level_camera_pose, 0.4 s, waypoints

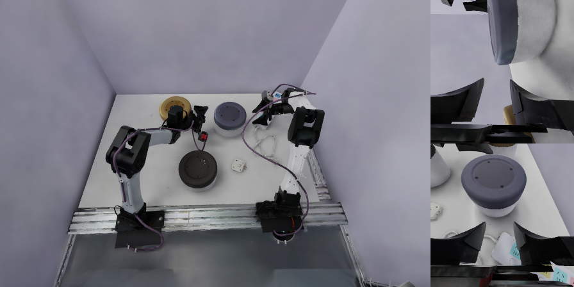R 222 762 623, -94 32 10, 8 -6 99, 69. L -42 725 605, 84 26 48, -22 97 -13, 64. Camera 857, 1 86 51, 100 -2 0
R556691406406532510508494599069 L490681401584526548478597487064

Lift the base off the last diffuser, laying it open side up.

R554689403404527508509501600069 L490681401584525548478597488066
